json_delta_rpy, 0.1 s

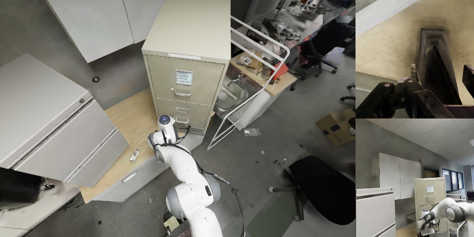R 755 -198 81, 19 -3 -98, 43 90 5, 55. Camera 284 -8 1178, 42 -28 -86, -55 -83 0

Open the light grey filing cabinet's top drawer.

{"arm": {"position": {"x": -1.0, "y": -0.1, "z": 4.2}, "grip": 0.61}}
